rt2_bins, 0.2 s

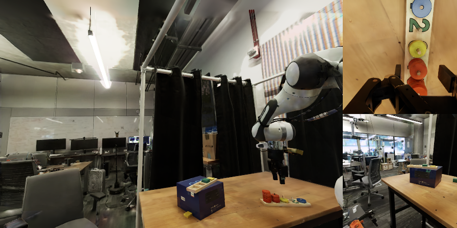R 449 -336 114, 3 0 -100, -85 52 -2, 53. Camera -57 508 389, 90 -40 15, -40 -92 -5

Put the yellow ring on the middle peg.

0 130 131 138 128 129 128 90
